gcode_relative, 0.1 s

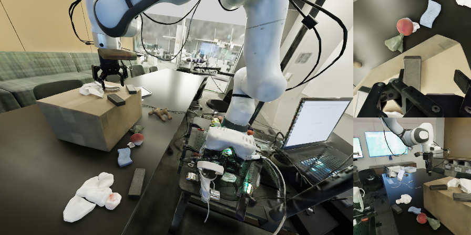R 631 118 379, 2 -3 -100, 40 92 -2, 87. Camera 193 565 595, 17 -83 -53, -95 -29 15

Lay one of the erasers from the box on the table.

G91 G1 X7.0 Y-9.2 Z-2.3 A0.0 B0.0 C0.0 S87.2
